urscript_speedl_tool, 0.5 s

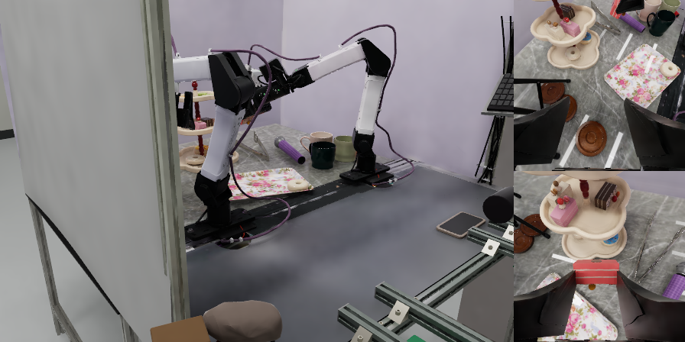R -40 375 1531, -75 44 50, 57 4 82, 62. L -228 336 1264, 37 34 86, 92 0 -40, 85. Camera 583, 0 36 93, 100 0 0

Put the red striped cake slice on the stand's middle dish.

speedl(in_tool([0.017, 0.011, 0.143, 0.00, 0.02, 0.01]), a=5) # right
rq_move(95) # right
speedl(in_tool([0.000, 0.000, 0.000, 0.00, 0.00, 0.00]), a=5) # left
rq_move(3) # left
